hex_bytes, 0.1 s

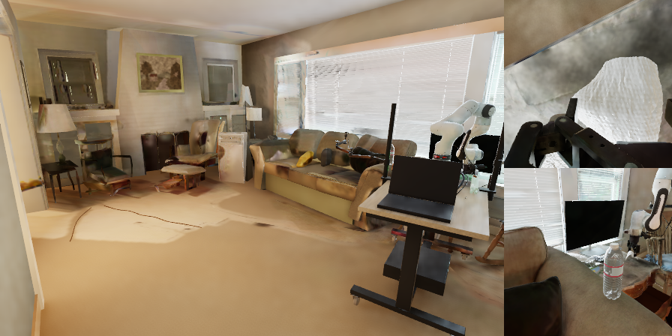R 1896 728 2525, 0 100 0, -99 0 -13, 86. Camera 770, 0 23 97, 100 0 0

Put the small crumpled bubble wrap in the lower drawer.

8008008008068008077D5
